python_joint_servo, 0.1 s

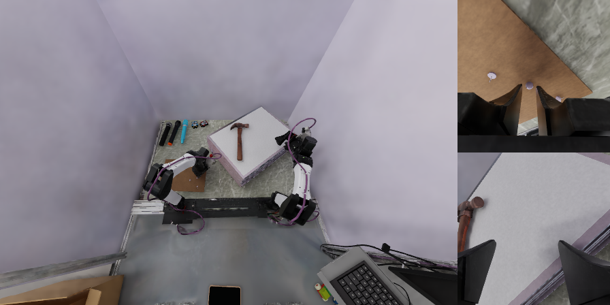R joints -24 62 51 -12 -31 21, 341 -351 252, 93 15 -33, -4 -85 -52, 87. L joints -30 88 51 -50 1 19, 198 197 35, 4 -5 -100, -75 -66 0, 20. Camera -170 18 977, 51 -3 -86, -2 -100 3
right.servo_j([-0.425, 1.085, 0.895, -0.214, -0.545, 0.365])
right.gripper.move(0.087)
left.servo_j([-0.525, 1.538, 0.893, -0.870, 0.019, 0.324])
left.gripper.move(0.020)

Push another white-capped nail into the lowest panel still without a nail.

left.servo_j([-0.523, 1.533, 0.880, -0.891, 0.005, 0.325])
left.gripper.move(0.019)
